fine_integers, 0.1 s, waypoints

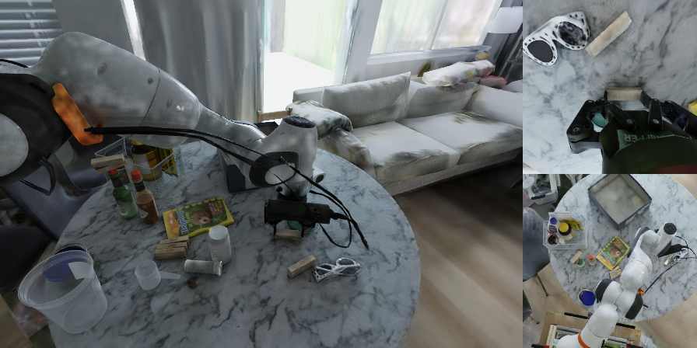R 688 -294 12, 0 0 -100, -47 88 0, 73. Camera 231 -515 567, 67 47 -57, 57 -82 0
68776,-29422,1198,-7609,30447,25,7317

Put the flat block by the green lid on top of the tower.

68537,-29306,2870,-7570,30552,73,3289
